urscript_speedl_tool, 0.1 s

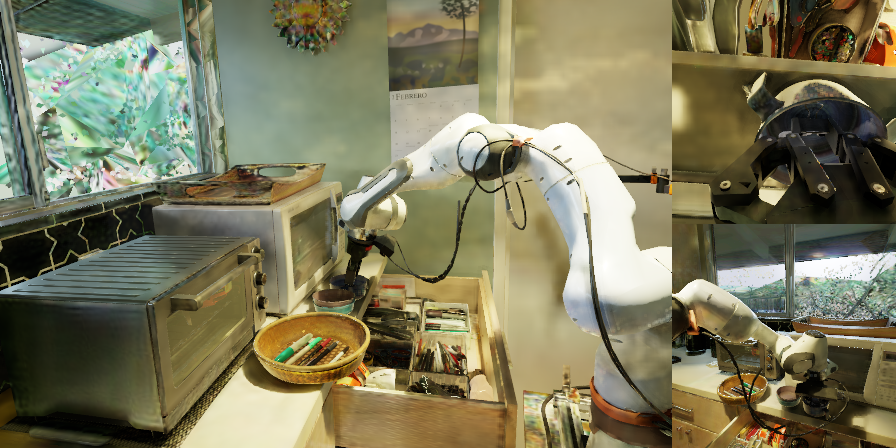R 15 483 1249, -25 97 5, -19 0 -98, 33. Camera 741, -1 22 98, 100 5 0

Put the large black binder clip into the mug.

speedl(in_tool([0.000, 0.000, 0.000, 0.00, 0.00, 0.00]), a=5)
rq_move(255)
